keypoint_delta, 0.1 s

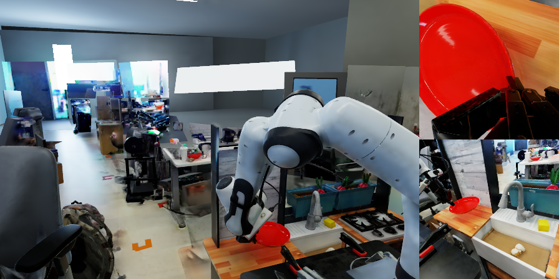R 185 662 975, 39 88 28, -71 48 -52, 3. Camera 747, 0 23 97, 100 0 0

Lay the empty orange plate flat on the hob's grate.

R507484493503501491508497498
